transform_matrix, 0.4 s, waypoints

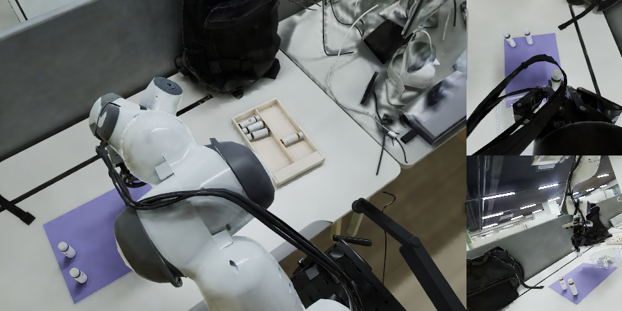R 630 38 130, 9 50 -86, 98 -21 -2, 21. Camera 37 102 1117, 41 -30 -86, -59 -81 0
matrix: 0.197 0.977 0.088 0.630 0.842 -0.214 0.495 0.038 0.502 -0.024 -0.864 0.130; gripper: 0.021

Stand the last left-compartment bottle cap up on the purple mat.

matrix: 0.100 0.986 0.132 0.648 0.560 -0.165 0.812 0.207 0.822 -0.008 -0.569 0.109; gripper: 0.000
